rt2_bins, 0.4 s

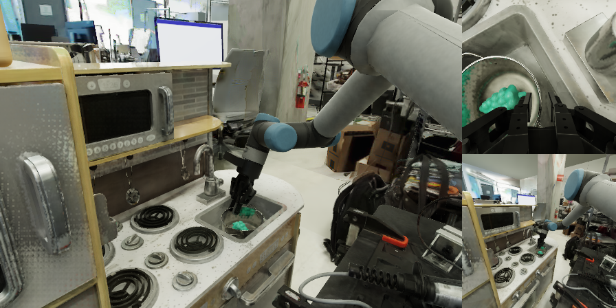R 731 -205 -3, 6 41 -91, 91 -40 -12, 22. Camera 225 394 466, 62 -70 -35, -74 -67 3

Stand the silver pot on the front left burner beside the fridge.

0 128 128 128 128 128 128 254
